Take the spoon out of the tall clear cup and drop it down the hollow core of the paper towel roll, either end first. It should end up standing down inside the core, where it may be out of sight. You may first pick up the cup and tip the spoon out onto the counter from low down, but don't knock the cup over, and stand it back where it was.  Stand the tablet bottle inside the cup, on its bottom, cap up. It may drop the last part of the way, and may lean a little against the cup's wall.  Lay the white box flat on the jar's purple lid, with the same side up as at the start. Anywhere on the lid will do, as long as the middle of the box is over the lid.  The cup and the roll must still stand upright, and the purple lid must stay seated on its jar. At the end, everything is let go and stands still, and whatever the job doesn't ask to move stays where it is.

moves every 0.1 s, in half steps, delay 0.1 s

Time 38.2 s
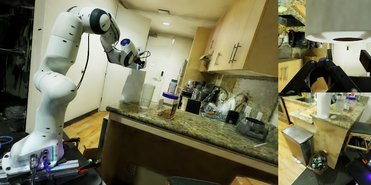C511 R503509576538541583409500542055e432466427

hold
hold
hold
hold
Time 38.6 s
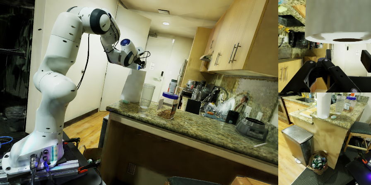C511 R503509576539541583409500542057e432466427

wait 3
R513490479494504505507
R526482458491508510507
R549472417480516517518
R564460384474522523514
R571454361468524528522
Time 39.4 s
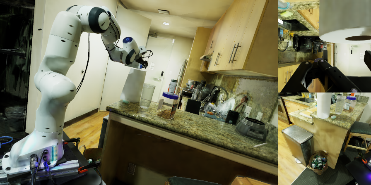C511 R511507569541549577412499548076e430465423

R572454349467526532513
R574462349466528534511
R577470354468528534500
R583480362469526532500
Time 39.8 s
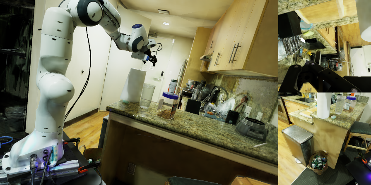C511 R525500546543567560421496561089e427462415

R587488370469526532500
R592492374469524532500
R598494380469524532500
R605494386469524532500
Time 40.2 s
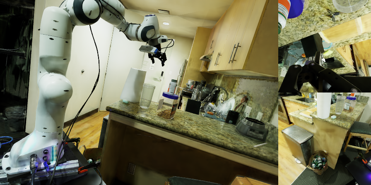C511 R537498526540580544430495571089e429462414

R609496392467526532500
R600496408470522528500
R591496424475520526500
R570496451481514519500
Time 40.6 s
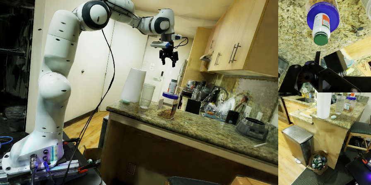C511 R554497504531592523442499582089e440466418

R553496471487510515500
R530496492493504510500
R513496504498500508500
R501496509
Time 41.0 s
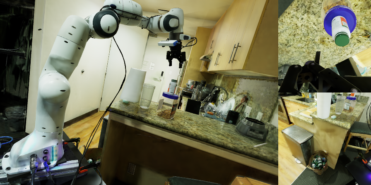C511 R561497499528595517446501584089e448470422

R498496508
R494498506
R494500506
R494500506
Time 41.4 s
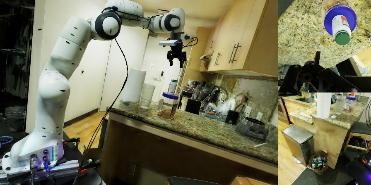C511 R561497499527595516447501585089e450471424

R496502507
R496502507
R496502505
R497500503
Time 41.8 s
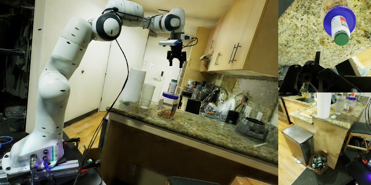C511 R561497500526595516446501584089e451471424

hold
hold
hold
hold
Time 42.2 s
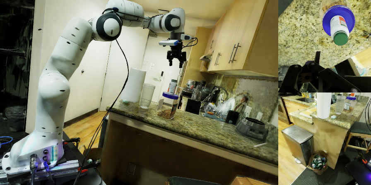C511 R561497500526595517446500584089e451472424

hold
hold
R503522503497494501492
R507544504497488503492
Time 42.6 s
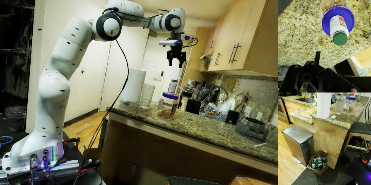C511 R561497500526595517445500584088e451472424

R512572508494480505484
R517592512494476505489
R519588512497478503487
R519580514499482502495
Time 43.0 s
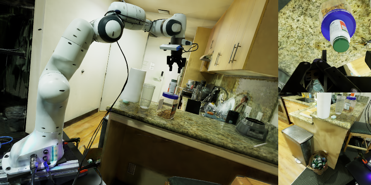C511 R562508501520597516436500577068e454473425

R515562511500488500500
R512550510501492498500
R510540509
R507536511
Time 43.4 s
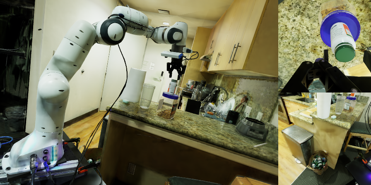C511 R564516502517597516432500574065e456475426

R504526508
R503516505
R501510503503500497460
R501506503503500497460
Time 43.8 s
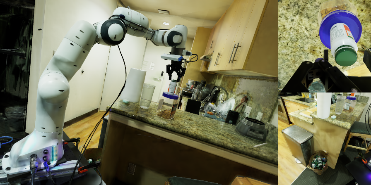C511 R565519503517597516432500573061e456475426

R501506503501502496460
R502506501501502496460
R500504500501502496460
R497504497501502498463
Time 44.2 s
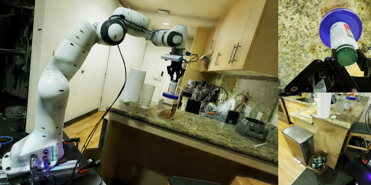C511 R566519504519597518432500573038e456475426

R495504496500500500463
R495504496498500499463
R497504497
R497504497
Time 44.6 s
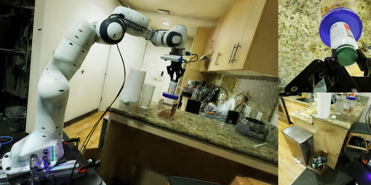C511 R565519504519596518432500573038e455474425

R499504497
R499504497
R495478503
R490452505
R468434521497498501490
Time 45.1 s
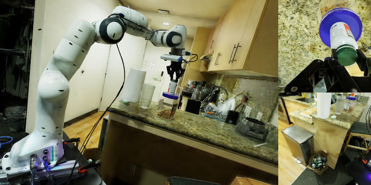C511 R565519503519597518432500573038e454474425

R452418540500496500490
R420428567501490498490
R395446587499486497490
R377466598499486497490
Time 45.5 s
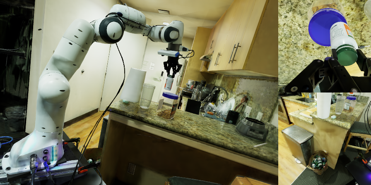C511 R557512510517597519429499570038e452473426

R369482597497486497490
R379490586497492497490
R395492574499496496490
R427490553
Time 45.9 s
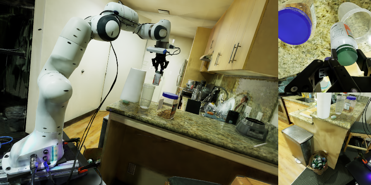C511 R536511526514597519423499564038e446471428

R453488536
R480486517502502494490
R498482506502502494490
R508480500502504494490
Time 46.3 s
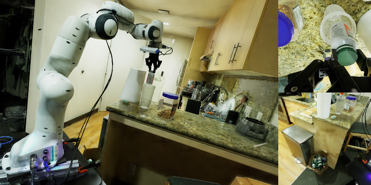C511 R527513533514597519422499563038e443470429

R511478499502504494490
R511476499502504494490
R511476499502504494490
R510478501
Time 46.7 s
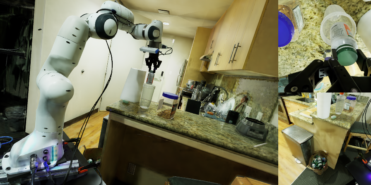C511 R527512532515597519423499564038e443470429

R508484502
R505490504
R505496504
R505500504
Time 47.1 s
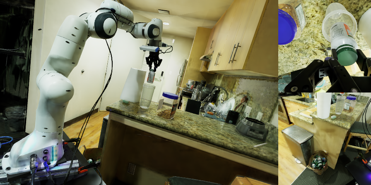C511 R527510532517597520424500564038e442469428

R503502503
R503502505
R503502505
R503502505
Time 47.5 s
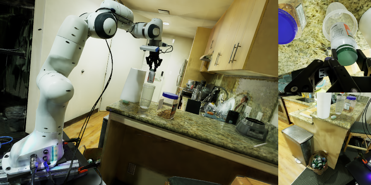C511 R528510532517597520424500565038e442469428

R501502504
R501502503
hold
hold
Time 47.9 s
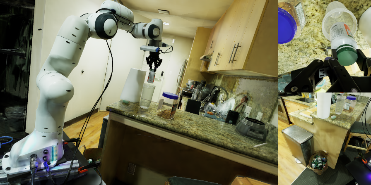C511 R528510533517597520424500564038e443470429

hold
hold
R497500497
R497500497
R498530499
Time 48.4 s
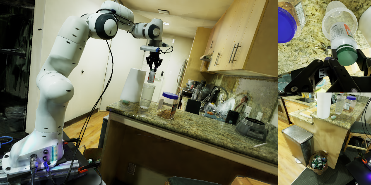C511 R528510533517597520424500564038e443470429

R501560503
R501602503
R501634503
R500642500
